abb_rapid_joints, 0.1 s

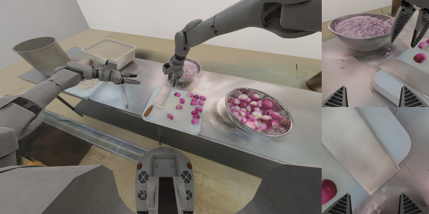R joints 56 -16 -132 -76 34 -17 44, 656 -58 115, 26 8 -96, 84 47 27, 66. L joints 12 57 43 -68 -42 3 -62, 637 204 158, 38 -80 -47, -91 -42 0, 75. Base. Head 0 54. Camera 50 26 626, 58 0 -81, 0 -100 -1
T_ROB_R: MoveAbsJ [56.3,-15.8,-131.9,-75.6,34.4,-17.4,44.1], vmax, fine, tool0;
T_ROB_R: g_MoveTo 65.6;
T_ROB_L: MoveAbsJ [11.8,57.4,43.3,-67.9,-41.7,3.4,-62.1], vmax, fine, tool0;
T_ROB_L: g_MoveTo 74.7;
Set_base [0.0,0.0,0.0];
Set_head [0.0,54.1];

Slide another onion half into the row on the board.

T_ROB_R: MoveAbsJ [58.2,-17.4,-133.7,-80.3,25.6,-6.8,44.1], vmax, fine, tool0;
T_ROB_R: g_MoveTo 67.0;
T_ROB_L: g_MoveTo 74.8;
Set_base [-0.3,-0.2,0.0];
Set_head [0.0,54.0];
